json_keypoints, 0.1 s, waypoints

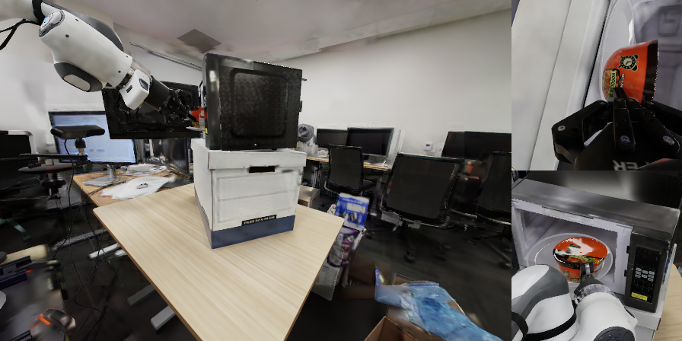R 522 -42 411, 89 -2 -46, 46 -2 89, 0. Camera 127 -601 388, 80 55 -24, 58 -82 5
{"arm": {"points": [415.0, -39.4, 465.8, 517.0, -41.7, 401.9, 526.2, -42.1, 419.6]}}

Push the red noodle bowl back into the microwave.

{"arm": {"points": [456.8, -37.8, 463.2, 559.9, -39.5, 400.9, 568.8, -39.6, 418.9]}}
